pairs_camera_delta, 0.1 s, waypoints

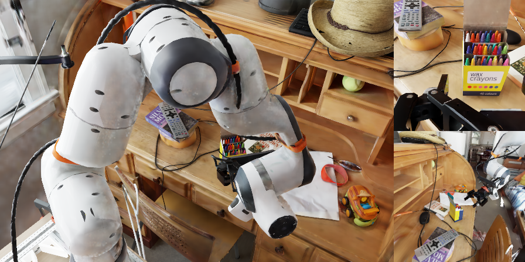R 123 97 1109, -19 -34 92, 98 -14 15, 85. Camera 935, 1 -73 -69

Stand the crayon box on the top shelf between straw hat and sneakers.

position x=+10 y=-8 z=+40 rotation rx=-0.8 ry=+0.4 rz=+0.1
